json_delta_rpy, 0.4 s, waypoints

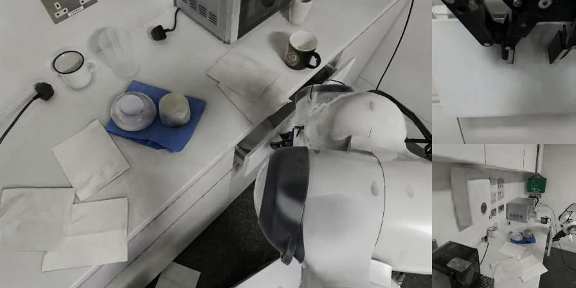R 462 -363 -96, 58 13 -80, 23 -97 1, 46. Camera 173 38 741, 40 -23 -89, -49 -87 0

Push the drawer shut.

{"arm": {"position": {"x": 62.2, "y": 18.7, "z": -0.8}, "rotation": {"roll": 2.1, "pitch": -5.0, "yaw": 1.3}, "grip": 0.54}}
